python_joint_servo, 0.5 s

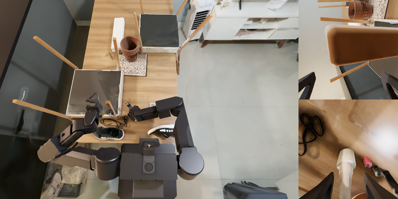R joints -70 -3 105 -93 -89 -61 66, 330 102 91, 1 0 -100, 62 -78 0, 45. L joints 33 -72 0 140 41 -41 -76, 342 299 450, 94 0 -34, -34 0 -94, 99. Camera 50 6 1293, 33 -1 -94, 1 -100 1
right.servo_j([-1.214, -0.057, 1.832, -1.632, -1.555, -1.058, 1.150])
right.gripper.move(0.045)
left.servo_j([0.584, -1.248, -0.003, 2.445, 0.713, -0.715, -1.321])
left.gripper.move(0.099)

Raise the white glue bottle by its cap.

right.servo_j([-1.187, -0.061, 1.848, -1.617, -1.545, -1.046, 1.131])
right.gripper.move(0.039)
